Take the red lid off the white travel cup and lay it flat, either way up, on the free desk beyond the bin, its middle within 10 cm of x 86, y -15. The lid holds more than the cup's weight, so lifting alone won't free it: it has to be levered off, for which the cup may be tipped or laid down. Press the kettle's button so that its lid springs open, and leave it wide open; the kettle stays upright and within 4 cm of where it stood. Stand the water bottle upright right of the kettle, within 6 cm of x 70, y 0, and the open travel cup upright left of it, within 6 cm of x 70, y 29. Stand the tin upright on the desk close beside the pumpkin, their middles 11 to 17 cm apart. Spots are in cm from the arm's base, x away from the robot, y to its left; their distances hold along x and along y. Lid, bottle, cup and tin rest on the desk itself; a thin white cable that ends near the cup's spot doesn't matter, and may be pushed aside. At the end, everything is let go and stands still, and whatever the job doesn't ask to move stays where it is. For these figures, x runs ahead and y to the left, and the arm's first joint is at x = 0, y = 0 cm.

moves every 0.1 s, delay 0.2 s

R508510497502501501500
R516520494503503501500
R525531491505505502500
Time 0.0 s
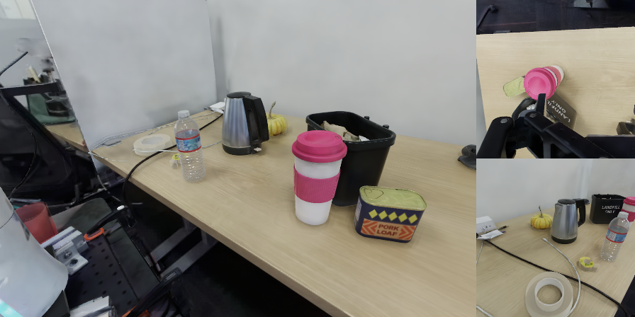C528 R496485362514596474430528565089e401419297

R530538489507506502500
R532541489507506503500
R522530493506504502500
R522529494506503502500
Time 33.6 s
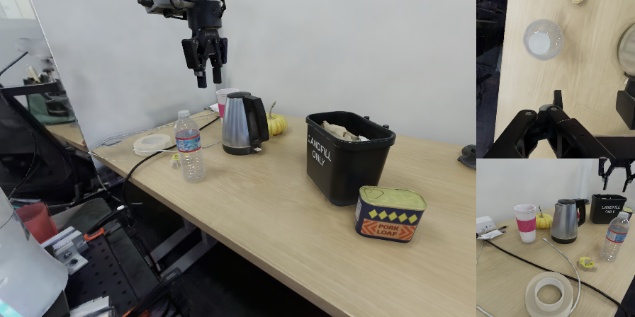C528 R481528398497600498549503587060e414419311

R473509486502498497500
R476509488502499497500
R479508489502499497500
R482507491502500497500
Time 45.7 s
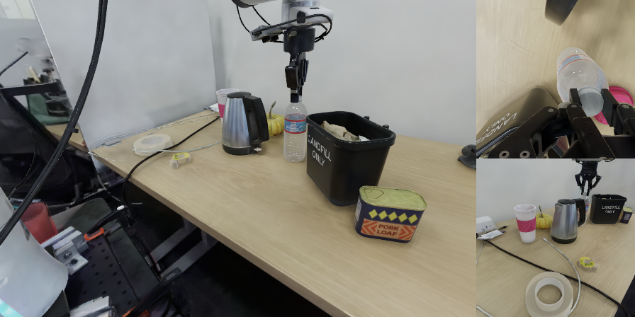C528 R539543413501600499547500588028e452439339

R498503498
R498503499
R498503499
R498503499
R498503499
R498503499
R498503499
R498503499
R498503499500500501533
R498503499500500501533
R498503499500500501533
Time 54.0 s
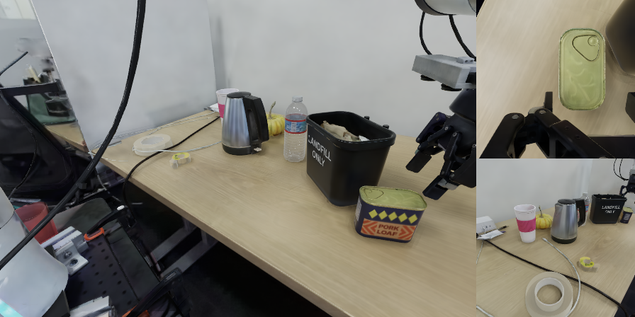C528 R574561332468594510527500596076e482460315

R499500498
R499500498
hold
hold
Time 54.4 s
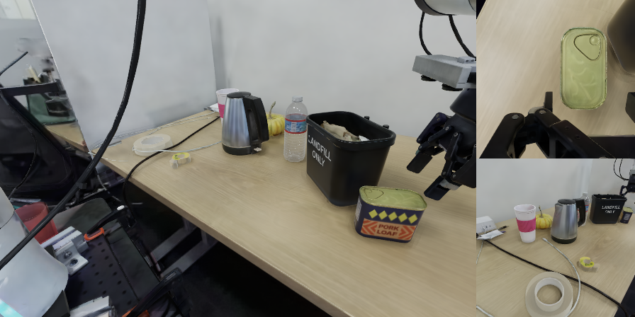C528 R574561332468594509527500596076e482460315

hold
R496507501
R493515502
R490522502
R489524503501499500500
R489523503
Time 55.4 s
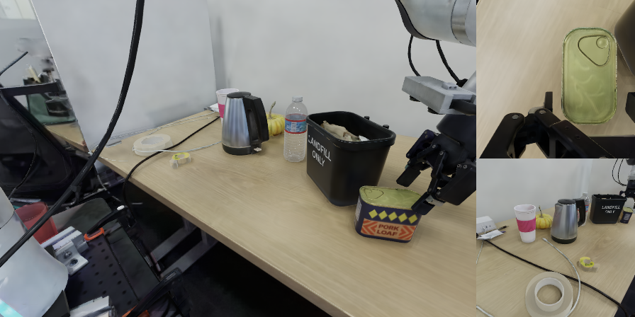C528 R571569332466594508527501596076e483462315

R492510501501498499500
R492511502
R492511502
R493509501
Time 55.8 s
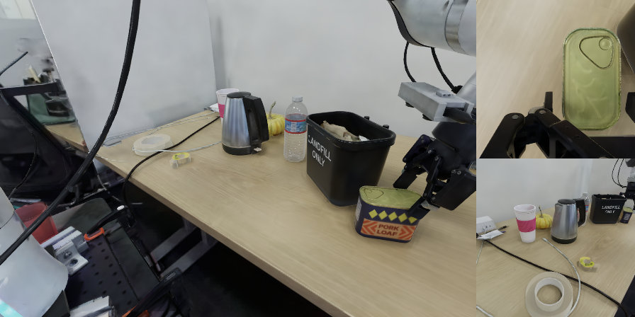C528 R570572333466594509527501596076e483462315

R494506501
R495503500
R496502500
R496502500
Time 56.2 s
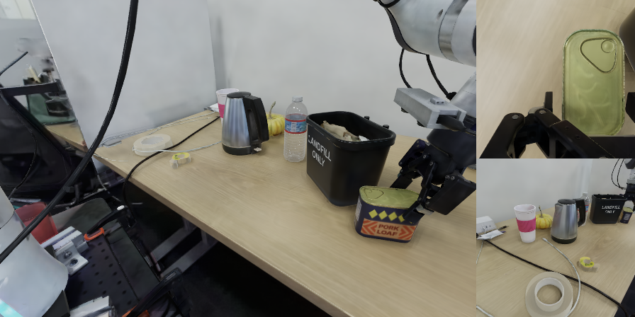C528 R569573333466594509527501596076e483462315

R496501500501498499460
R496499500500499499460
R497496500500499500460
R497495500500500500460
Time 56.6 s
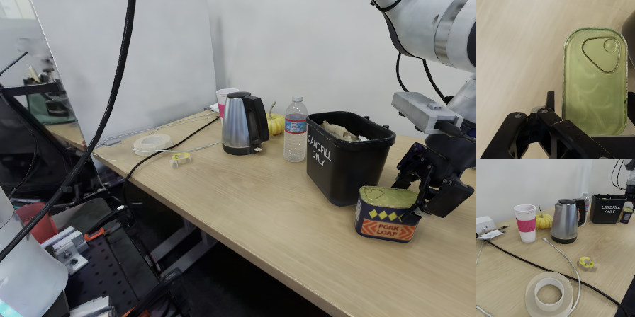C528 R569575333466594508526501597068e483462316

R498495499500500500460
R500495499500500500460
R500495499500500500460
R501496500
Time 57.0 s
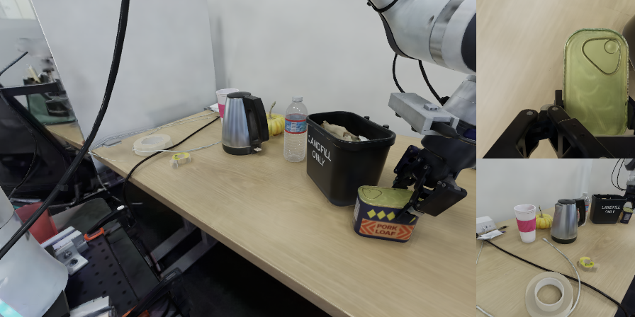C528 R568575333466594508525500597058e482461316

R501497500
hold
hold
hold
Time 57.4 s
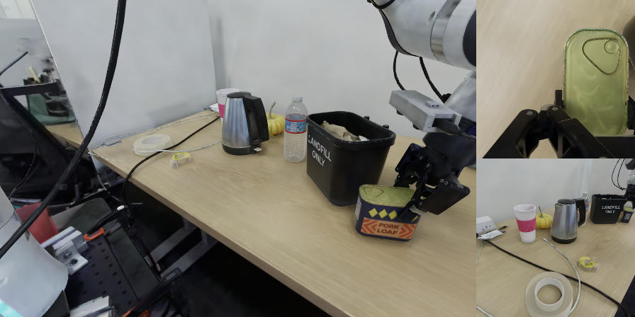C528 R568574333467594508525501597058e482460316

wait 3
R500488495
R502475490
R504455485501505500490
R506438482502509500490
R507425482502514500490
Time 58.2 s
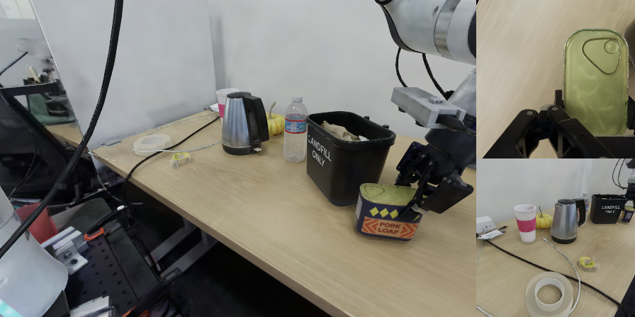C528 R568571331466594508525501597058e481459315

R507419482502517500490
R506418486502520500490
R506420489502521500490
R505424503502524500490
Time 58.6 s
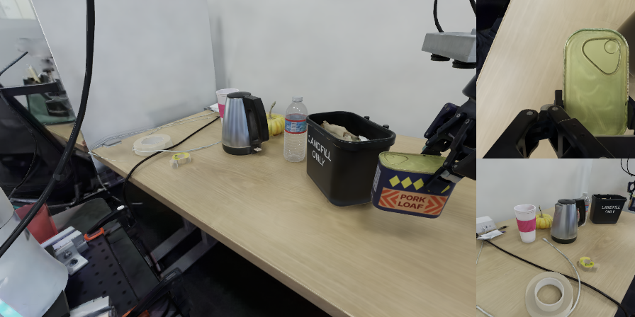C528 R569550325468594513535499594058e477452312

R505428515502527500490
R503446531502525500490
R502463541502523501490
R500477547501521501490
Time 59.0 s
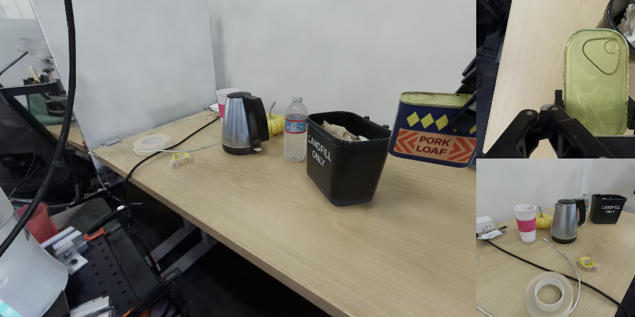C528 R570527325472594522554496584058e471444309

R500490537501516501490
R499498538500514501490
R500502539501514500490
R501503545501516499490
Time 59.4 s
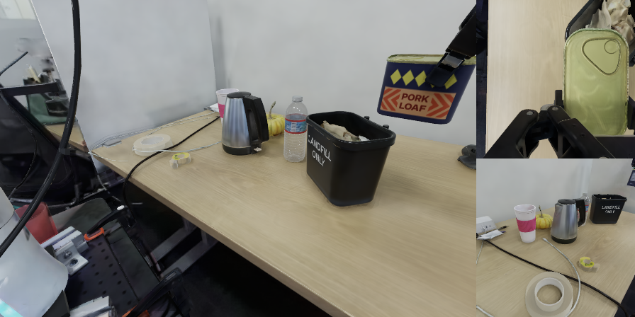C528 R569518337475593527567496574058e467441311

R501503538501513499490
R500502541501513499490
R500501543501514499490
R500501548501515499490
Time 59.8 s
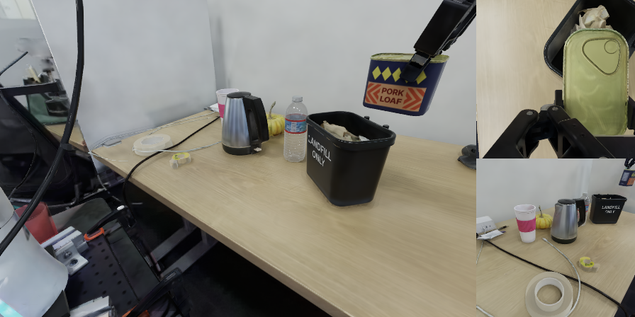C528 R569519348478593530574496568058e466440314

R500501539501513499490
R500502541501513499490
R500502542502514499490
R500502547502515499490
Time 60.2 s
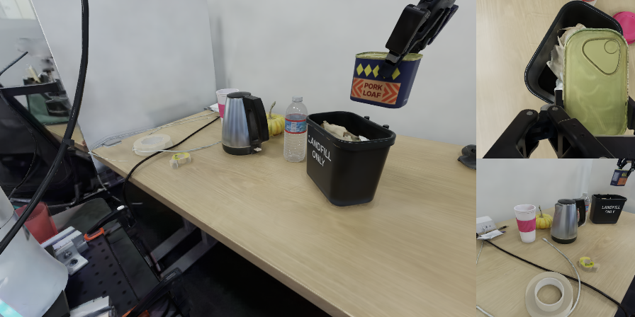C528 R568519360480593532579496561058e464439318

R500501539502513499490
R500501541502513499490
R500501543502514499490
R500501548502515499490
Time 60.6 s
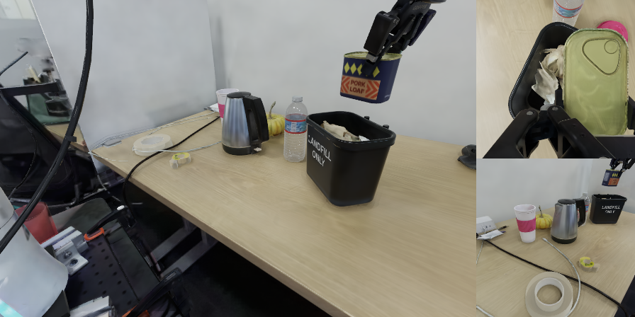C528 R566520373484592535585495552058e462438321

R501500540502513499490
R500500542502513499490
R501500543502514499490
R501500547502515499490
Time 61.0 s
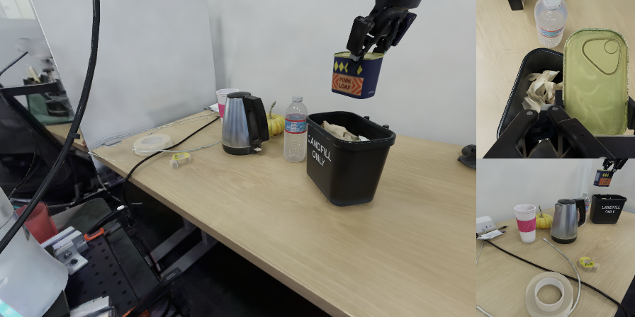C528 R566521384487592537589494545058e461438324

R502500540502513499490
R502501542502513499490
R503502544503514499490
R504503549503515499490
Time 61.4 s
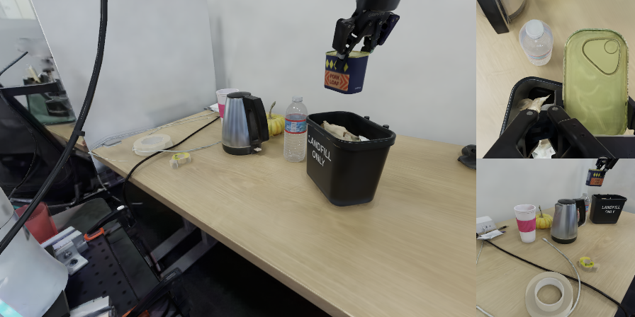C528 R564520397492592538593494535058e459438328

R504504542503513500490
R505504544503513500490
R506505547503514500490
R508504552503515499490
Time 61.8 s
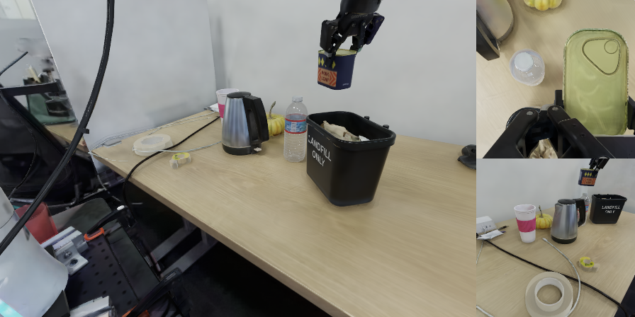C528 R562521407495592539596493527058e458438331

R509503545503512499490
R510504548503513499490
R512505549503514499490
R513506554503515499490
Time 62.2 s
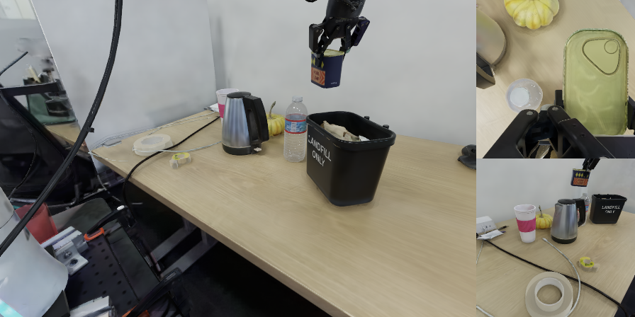C528 R560522418499591540598493518058e457440334

R513506546502512499490
R513512545501512499490
R514519544501513499490
R516524546500514498490
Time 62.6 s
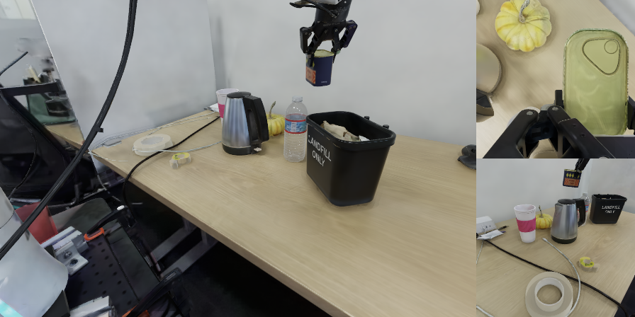C528 R558523431502591542600494507058e457443340

R516522538500512498490
R516529533498509499490
R516534529497506500490
R517540528497505500490
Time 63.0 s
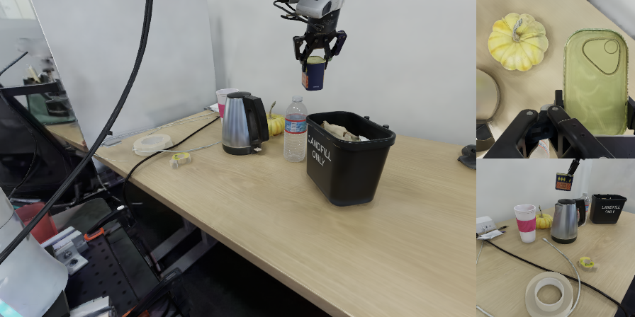C528 R557530441504591542600496499058e459449345

R517534523497504500490
R516538520497504500490
R515541518497504501490
R514545517496504501490
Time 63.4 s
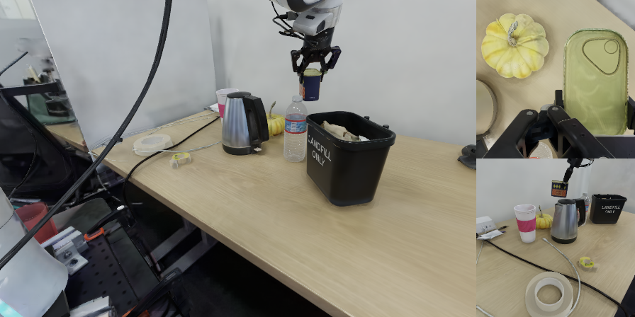C528 R558540447503592539600498498058e462456350

R513538514497503501490
R512540514496503501490
R512541513496503502490
R512542513496503502490
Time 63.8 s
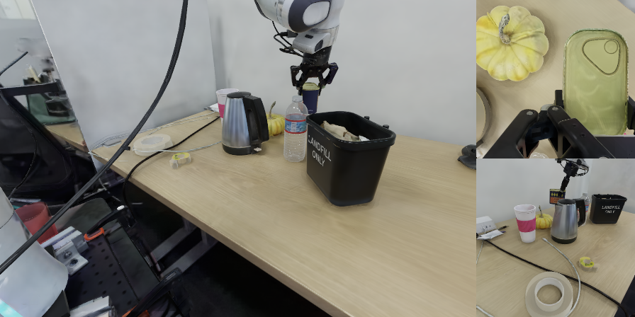C528 R558551449501593537600500497058e465463353

R512533511497503501490
R512531510498503499490
R512527508499503499490
R511524507500504499490
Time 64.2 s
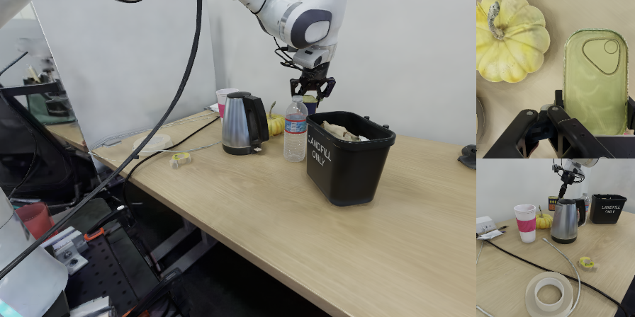C528 R558562451498594534600503498058e467472356

R511522506500504498490
R511519506500504498490
R512517507501504498490
R512515507501504498490
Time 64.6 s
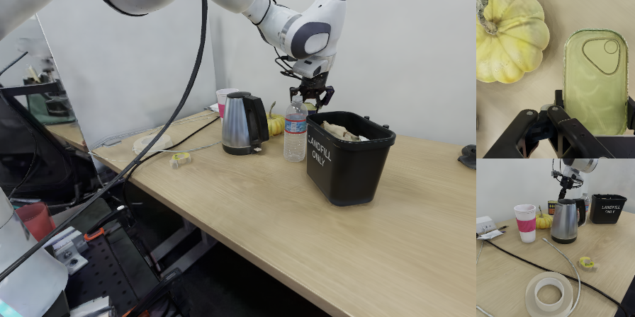C528 R558568451497594533600503498058e468476357

R512514507501504497490
R512514507501504497490
R511514507501504498490
R511512507501503498490
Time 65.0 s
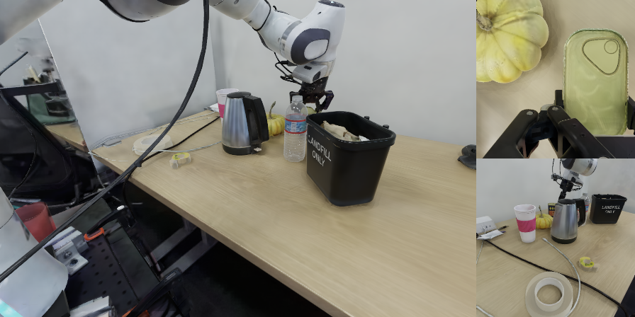C528 R558571451498595532600503498058e469478357

R511509507501503498490
R511507507502504498490
R511505507502504498490
R511504507502504498490
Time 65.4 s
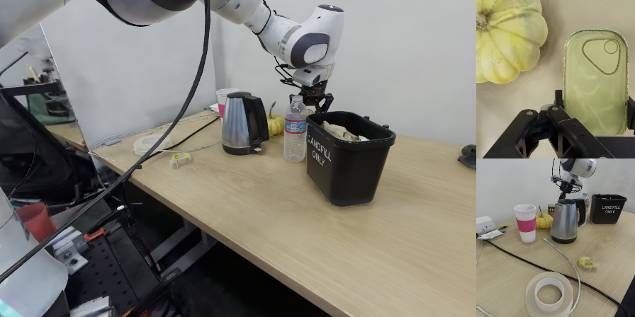C528 R558573451498595532600503498058e469480358

R510504506501504498490
R509504506501503498490
R507504504
R504502503
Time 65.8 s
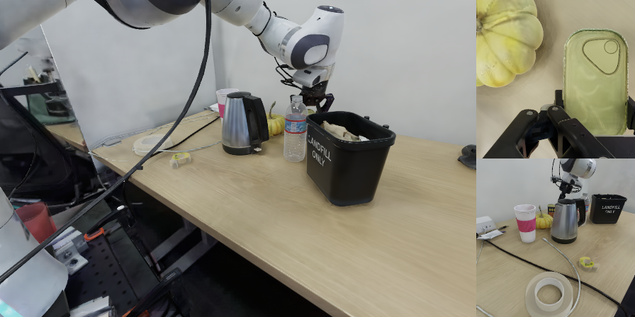C528 R559574452499595533600502496058e469481358

R502500502
hold
R500498499
R499498499
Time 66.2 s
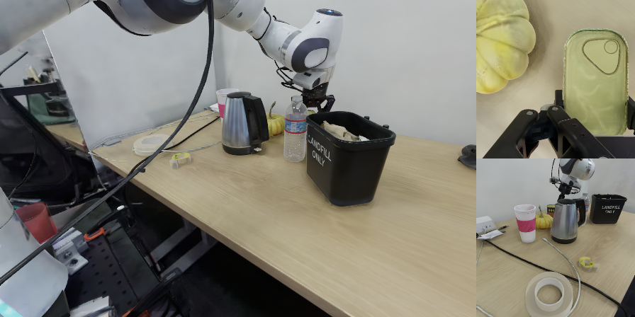C528 R561575453501594533600501494058e470484358

R498499499
R497500499
R497500499
R498500498
R498500498
R498500498
R498500498
R498500498
R498500498
R498500498
R498500498
R498500498
R498500498
R498499499
R499498499
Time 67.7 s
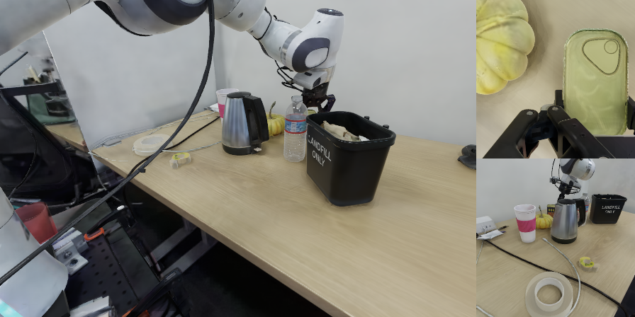C528 R561575453501594533600501494058e470484358

R499498499
R499498499
R499498499
hold
hold
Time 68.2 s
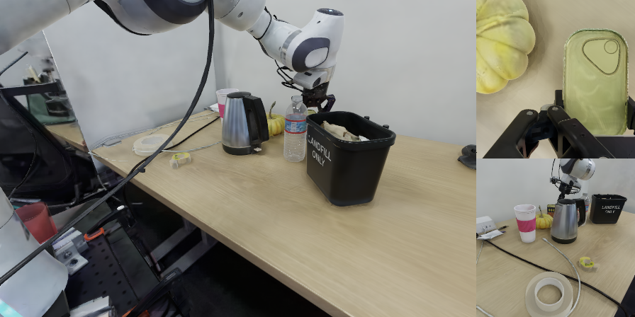C528 R561574453501594533600501494058e470483358

hold
hold
hold
R500501500500500500518
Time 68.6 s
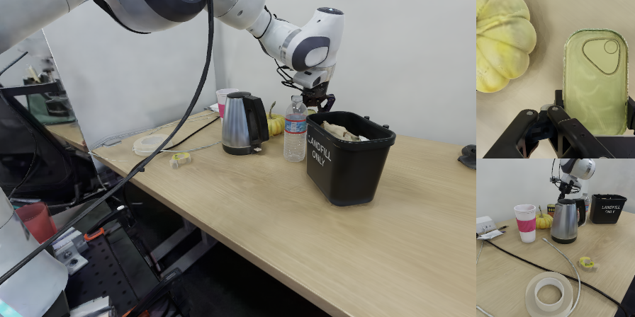C528 R561574453500594533600501495058e470483358

R501500500500500500518
R501500500500500500518
R501501500500500500518
R500503500500500500509
